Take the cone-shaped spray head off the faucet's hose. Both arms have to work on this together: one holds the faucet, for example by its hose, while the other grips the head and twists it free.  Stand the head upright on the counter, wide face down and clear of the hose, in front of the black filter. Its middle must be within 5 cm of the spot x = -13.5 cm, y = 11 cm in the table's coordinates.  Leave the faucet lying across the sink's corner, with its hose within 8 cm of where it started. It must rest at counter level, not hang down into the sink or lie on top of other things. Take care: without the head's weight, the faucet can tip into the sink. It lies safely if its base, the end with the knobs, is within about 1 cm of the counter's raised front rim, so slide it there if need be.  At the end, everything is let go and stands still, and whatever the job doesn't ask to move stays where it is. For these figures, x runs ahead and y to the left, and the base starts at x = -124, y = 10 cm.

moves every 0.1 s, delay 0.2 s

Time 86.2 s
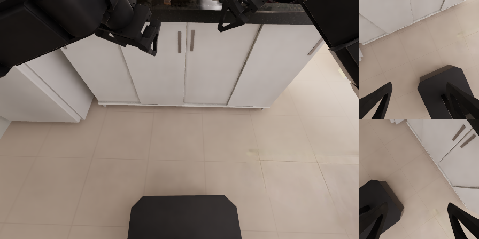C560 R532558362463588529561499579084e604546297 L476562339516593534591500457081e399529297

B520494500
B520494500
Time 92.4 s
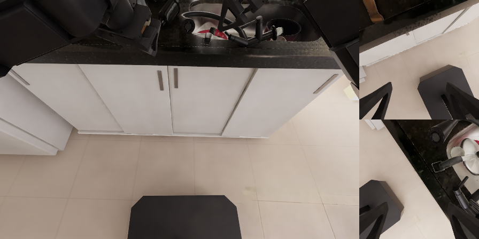C560 R532558362463588529561499579084e604546297 L476562339516593534591500457081e399529297

B520494500
B520494500
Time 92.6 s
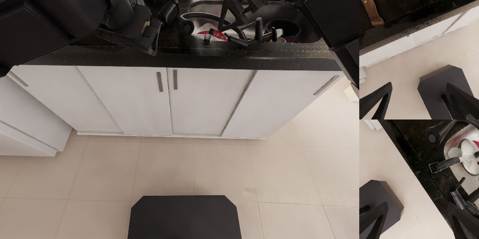C560 R532558362463588529561499579084e604546297 L476562339516593534591500457081e399529297

B520493500
B520493500
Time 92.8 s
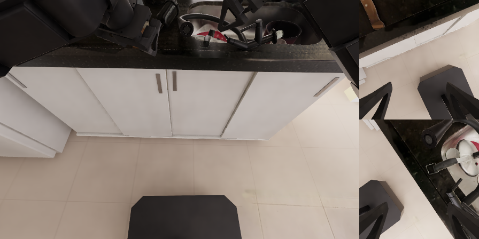C560 R532558362463588529561499579084e604546297 L476562339516593534591500457081e399529297

B520493500
B520493500
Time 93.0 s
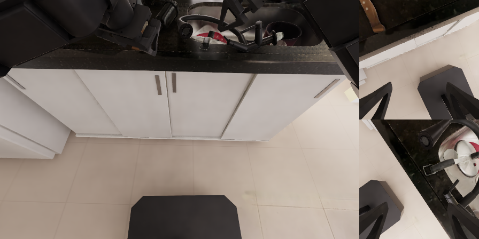C560 R532558362463588529561499579084e604546297 L476562339516593534591500457081e399529297

B519493500
B519494500
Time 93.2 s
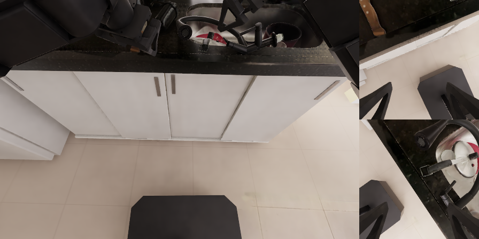C560 R532558362463588529561499579084e604546297 L476562339516593534591500457081e399529297

B519494500
B519494500
